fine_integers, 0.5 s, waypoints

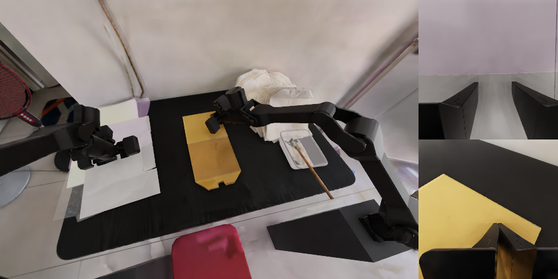R 547 -10 15, 65 49 -57, 60 -80 0, 0. L 417 380 22, 30 -3 -95, 11 -99 7, 34. Camera 84 117 530, 54 -13 -83, -23 -97 1
54734,-1041,1530,-24232,-8118,-12596,0,41651,38000,2181,30524,1763,4605,3438

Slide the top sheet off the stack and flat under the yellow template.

54721,-943,1744,-24351,-8116,-12534,0,40406,37267,1959,30469,1821,4309,3477
